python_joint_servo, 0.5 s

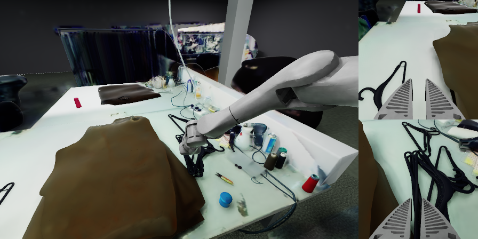R joints 30 -16 -135 -94 149 10 -43, 498 -26 73, 57 3 -82, 6 -100 0, 23. L joints 114 40 -67 -107 -42 61 -24, 198 724 166, 67 22 -71, 31 -95 0, 33. Base. Camera -120 23 649, 87 -1 -50, -1 -100 0
right.servo_j([0.515, -0.271, -2.364, -1.644, 2.607, 0.168, -0.758])
right.gripper.move(0.023)
left.servo_j([1.986, 0.702, -1.162, -1.874, -0.732, 1.067, -0.423])
left.gripper.move(0.033)
base.move(0.000, 0.000, 0.000)

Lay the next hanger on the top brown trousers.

right.servo_j([0.505, -0.263, -2.364, -1.625, 2.607, 0.167, -0.754])
left.gripper.move(0.034)
base.move(0.000, 0.000, 0.001)
